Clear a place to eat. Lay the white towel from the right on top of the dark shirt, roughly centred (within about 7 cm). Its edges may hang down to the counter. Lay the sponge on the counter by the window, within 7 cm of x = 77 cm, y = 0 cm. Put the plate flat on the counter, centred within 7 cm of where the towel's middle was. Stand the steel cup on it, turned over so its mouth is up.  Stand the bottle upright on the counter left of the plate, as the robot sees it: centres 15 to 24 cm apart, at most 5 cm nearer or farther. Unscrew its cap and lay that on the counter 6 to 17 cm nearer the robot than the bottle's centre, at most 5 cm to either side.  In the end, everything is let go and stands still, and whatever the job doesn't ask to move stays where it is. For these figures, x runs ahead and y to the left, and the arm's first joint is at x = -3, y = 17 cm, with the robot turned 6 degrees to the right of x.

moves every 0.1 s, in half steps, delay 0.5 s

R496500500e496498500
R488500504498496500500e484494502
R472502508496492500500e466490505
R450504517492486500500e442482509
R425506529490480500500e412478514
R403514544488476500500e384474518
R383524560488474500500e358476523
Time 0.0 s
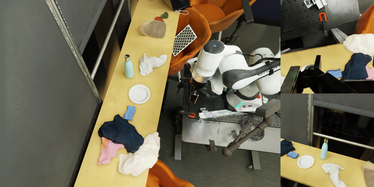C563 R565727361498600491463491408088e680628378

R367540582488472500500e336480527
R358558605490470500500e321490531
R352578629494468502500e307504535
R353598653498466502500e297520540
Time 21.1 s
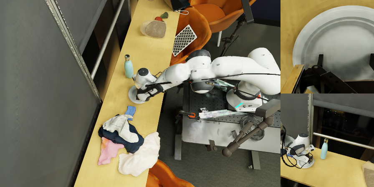C563 R494848424491600502475500403080e573704384

R512502508
R516508520
R531514547
R543520573
R556520597
R566518613
R572518617
R572518615
R568518609
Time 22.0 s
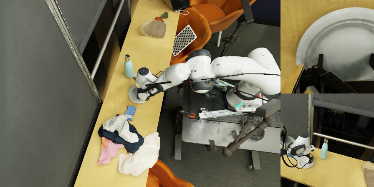C563 R495849426491600503474500403080e574704385

R564518607
R558518605
R554518607
R546518607
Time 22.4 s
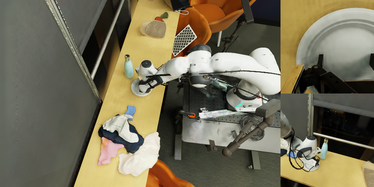C563 R501849442492600503474501403080e574703393

R536520609496494502500
R524520612496494502500
R514520616496494502500
R508516618498492502500
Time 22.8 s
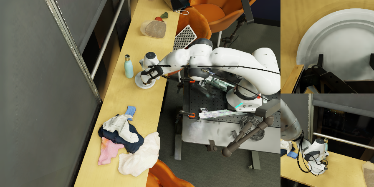C563 R509849460492600504474502404080e576703403

R502512618500492500500
R498506596500492500500
R493500574500492502500
R489500542500494502500
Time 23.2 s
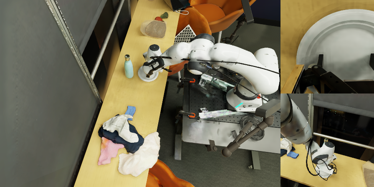C563 R515849476492600503473501404080e578705412

R486502522500492502500
R488504510500492500500
R492504506500494500500
R494504508
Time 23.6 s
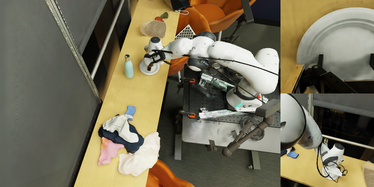C563 R518848491492600503473500404080e582710420

R496504508
R496502508
R498502508
R500502506
